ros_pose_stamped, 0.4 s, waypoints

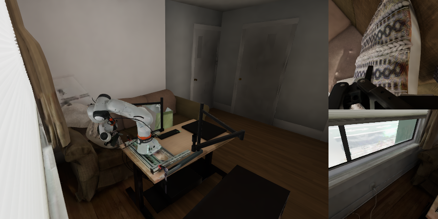R 147 -521 232, -35 -74 -58, 65 25 -72, 88. Camera 614 1090 1161, -57 -75 -35, -79 61 0
pose: {position: {x: 0.1468, y: -0.5215, z: 0.2318}, orientation: {x: 0.402, y: 0.791, z: -0.461, w: 0.011}}
gripper: {position: 0.0884}

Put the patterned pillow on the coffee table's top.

pose: {position: {x: 0.1133, y: -0.5502, z: 0.1496}, orientation: {x: 0.442, y: 0.753, z: -0.487, w: 0.019}}
